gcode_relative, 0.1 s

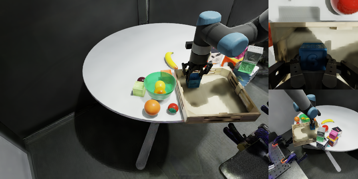R 550 72 56, 1 0 -100, -45 -89 0, 45. Camera 142 553 587, 65 -26 -71, -44 -89 -8

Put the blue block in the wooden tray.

G91 G1 X0.0 Y0.0 Z0.0 A0.0 B0.0 C0.0 S5.0
